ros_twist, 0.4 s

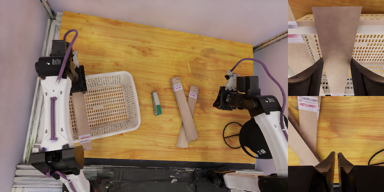R 358 -291 122, 22 -3 -97, -8 -100 1, 4. L 418 339 115, 4 0 -100, 17 -99 0, 43. Camera 302 198 827, 13 -19 -97, -2 -98 19

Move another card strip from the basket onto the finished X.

right_twist: {linear: {x: 0.000, y: 0.000, z: 0.000}, angular: {x: 0.00, y: 0.00, z: 0.00}}
right_gripper: {position: 0.004}
left_twist: {linear: {x: -0.006, y: -0.004, z: 0.056}, angular: {x: 0.00, y: 0.01, z: -0.03}}
left_gripper: {position: 0.000}
